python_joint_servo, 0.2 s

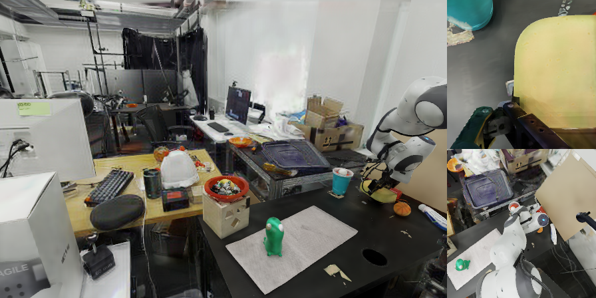R joints -26 78 -29 -77 89 152 97, 465 -563 56, 34 -17 -92, -45 -90 0, 67. Camera 245 601 618, 72 -61 -35, -64 -77 1
arm.servo_j([-0.454, 1.360, -0.513, -1.337, 1.545, 2.653, 1.696])
arm.gripper.move(0.067)

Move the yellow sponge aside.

arm.servo_j([-0.441, 1.322, -0.519, -1.383, 1.539, 2.646, 1.692])
arm.gripper.move(0.026)
